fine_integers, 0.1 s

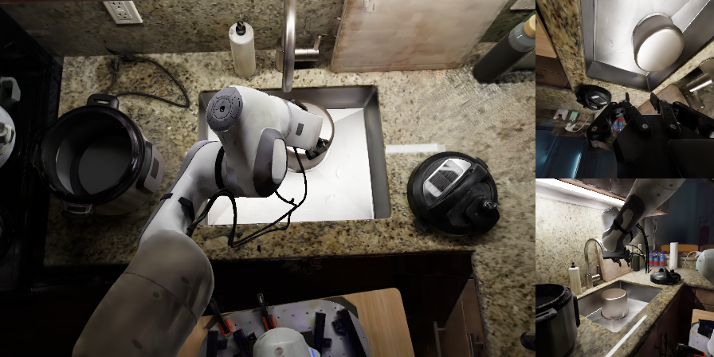R 517 -157 186, 11 -56 -82, 97 24 -4, 48. Camera 242 4 989, 23 -4 -97, -15 -99 0
51677,-15653,18606,16092,20886,-5417,4819

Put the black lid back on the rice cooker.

50366,-18729,18268,15671,21759,-4640,4881
